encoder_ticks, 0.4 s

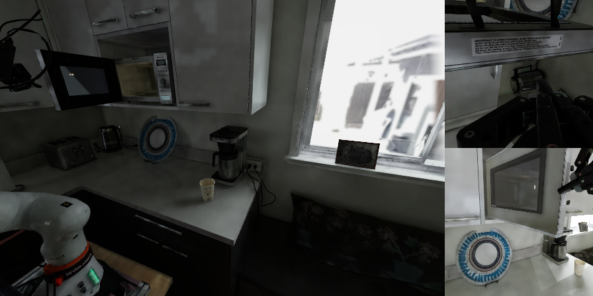R joints 7 -51 39 -112 -2 126 -56, 253 418 640, 85 24 -47, -45 -14 -88, 0. Camera -188 -683 644, 86 36 -36, 38 -92 -2
2133,1471,2488,772,2027,3486,1405,0

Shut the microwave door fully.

2058,1497,2502,785,1998,3509,1438,0
